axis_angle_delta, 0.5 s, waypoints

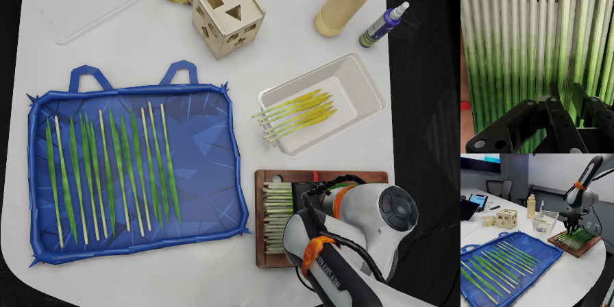R 426 -128 74, -1 1 -100, 100 1 -1, 21. Camera 435 198 853, 17 -15 -97, -1 -99 15

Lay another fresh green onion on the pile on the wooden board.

position: 3.0 6.0 6.3; rotation: -0.02 -0.01 1.00 22.4; gripper: 2.0
